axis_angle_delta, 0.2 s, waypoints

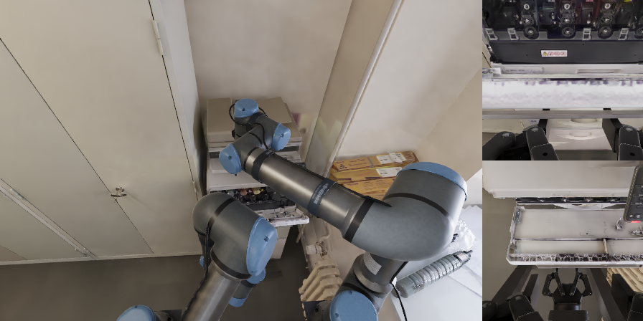R 490 -29 290, 0 0 -100, 5 -100 0, 70. L 386 -33 -24, 78 3 -62, 5 -100 1, 52. Camera -106 16 983, 69 -3 -72, -5 -100 0

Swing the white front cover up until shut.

right position: 0.0 0.0 0.0; rotation: -0.92 -0.40 -0.03 0.3; gripper: 7.0
left position: 1.3 0.1 1.1; rotation: 0.83 -0.53 0.18 0.5; gripper: 5.3
